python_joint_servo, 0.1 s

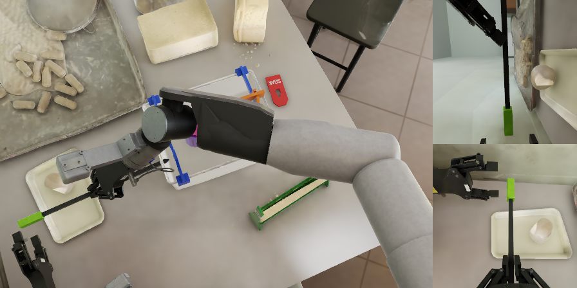R joints 69 10 -81 -66 38 30 45, 452 180 125, -2 69 -72, 100 4 1, 8. L joints 34 13 -10 -107 73 -2 15, 407 331 115, 100 8 1, 1 -2 -100, 65. Camera 181 27 968, 30 -12 -94, -38 -93 0
right.servo_j([1.196, 0.183, -1.411, -1.159, 0.659, 0.531, 0.777])
right.gripper.move(0.008)
left.servo_j([0.601, 0.234, -0.169, -1.866, 1.266, -0.035, 0.265])
left.gripper.move(0.065)

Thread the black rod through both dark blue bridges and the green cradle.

right.gripper.move(0.000)
left.servo_j([0.560, 0.246, -0.163, -1.838, 1.261, -0.042, 0.251])
left.gripper.move(0.055)
